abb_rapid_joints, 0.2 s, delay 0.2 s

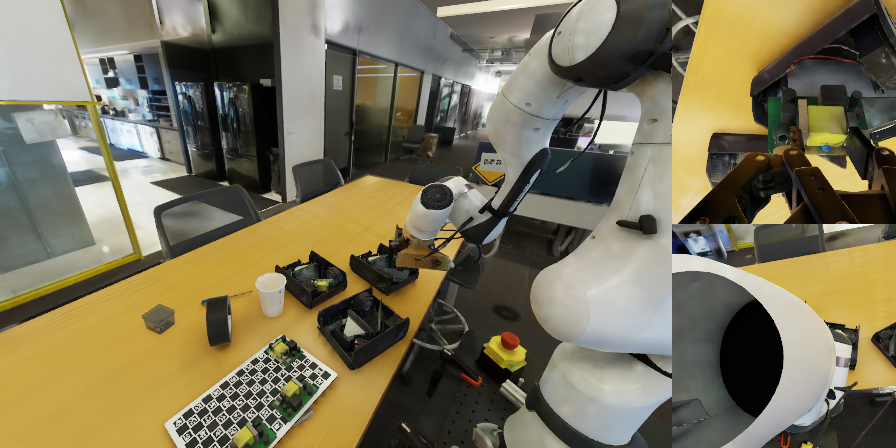R joints -50 9 14 -142 -112 167 127, 444 -275 132, 34 -46 -82, 81 58 1, 35. Camera 117 462 603, 59 -68 -42, -74 -67 4
MoveAbsJ [-49.6,8.8,14.4,-141.5,-111.5,167.0,126.7], vmax, fine, tool0;
g_MoveTo 34.5;

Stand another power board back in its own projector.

MoveAbsJ [-49.1,11.9,14.9,-140.4,-114.1,164.1,129.8], vmax, fine, tool0;
g_MoveTo 0.0;
